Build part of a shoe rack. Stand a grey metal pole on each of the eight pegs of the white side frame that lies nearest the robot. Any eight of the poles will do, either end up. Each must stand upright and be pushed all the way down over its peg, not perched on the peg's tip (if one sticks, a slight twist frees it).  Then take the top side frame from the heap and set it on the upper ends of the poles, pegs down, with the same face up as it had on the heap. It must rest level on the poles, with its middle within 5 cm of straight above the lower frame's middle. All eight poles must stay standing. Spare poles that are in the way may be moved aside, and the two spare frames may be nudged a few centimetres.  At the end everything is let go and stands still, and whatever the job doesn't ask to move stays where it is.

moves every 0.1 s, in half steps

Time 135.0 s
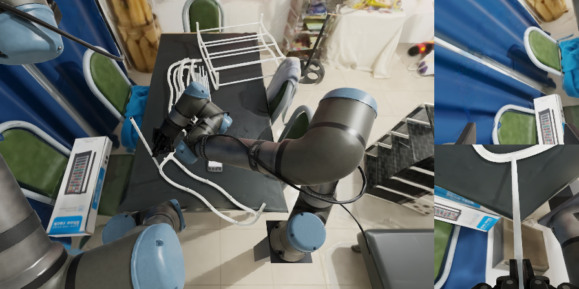C559 R434687349443571460557500418009 L394560367446565553578563502087

R500506500
R500508500
R501506498
R501508498
R502508499
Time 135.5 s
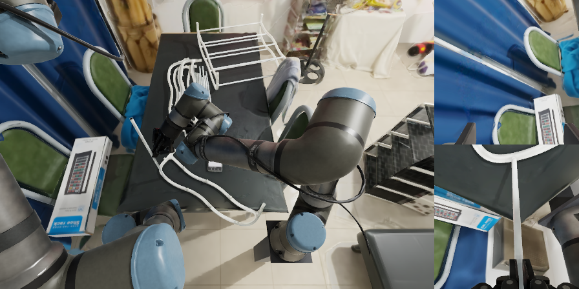C559 R433688349442571460557500418009 L394560367446565553578563502087

R502510501
R502510501
R500500500
R500500500500500500492
hold
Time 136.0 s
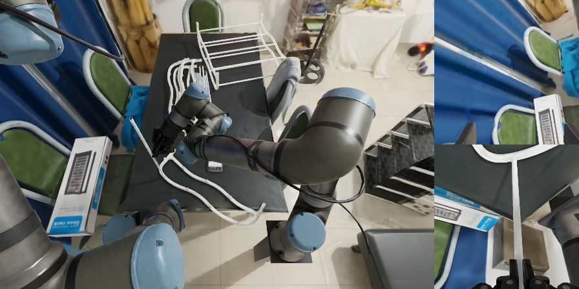C559 R433688349442571460557500418009 L394560367446565553578563502087

hold
hold
hold
R500502500500500500516
R500500500500500500516
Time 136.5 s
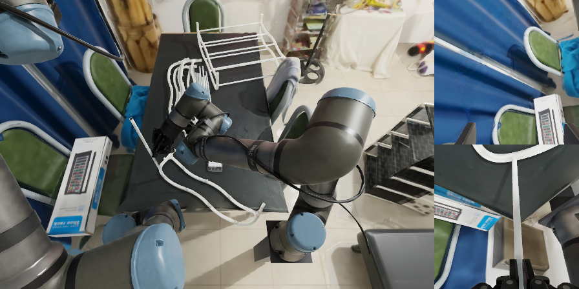C559 R433688349442571460558501418009 L394560367446565553578563502087

R500500500500500500516
R500500500500500500505
hold
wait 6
R526466518
R554432536
